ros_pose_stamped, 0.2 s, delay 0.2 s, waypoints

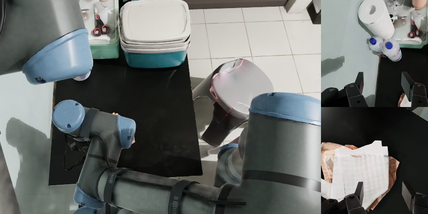R 268 205 95, 0 0 -100, -49 87 0, 56. L 450 225 554, 40 34 -85, 14 -94 -31, 56. Camera 78 14 972, 32 -5 -94, -7 -100 3
right_pose: {position: {x: 0.2682, y: 0.2054, z: 0.0950}, orientation: {x: 0.254, y: -0.967, z: 0.002, w: 0.001}}
right_gripper: {position: 0.0563}
left_pose: {position: {x: 0.4497, y: 0.2245, z: 0.5544}, orientation: {x: -0.961, y: -0.036, z: -0.215, w: 0.170}}
left_gripper: {position: 0.0560}

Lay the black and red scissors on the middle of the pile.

right_pose: {position: {x: 0.3454, y: 0.0871, z: 0.1245}, orientation: {x: 0.101, y: -0.995, z: 0.002, w: 0.001}}
right_gripper: {position: 0.0559}
left_pose: {position: {x: 0.4496, y: 0.2244, z: 0.5547}, orientation: {x: -0.962, y: -0.036, z: -0.213, w: 0.170}}
left_gripper: {position: 0.0556}
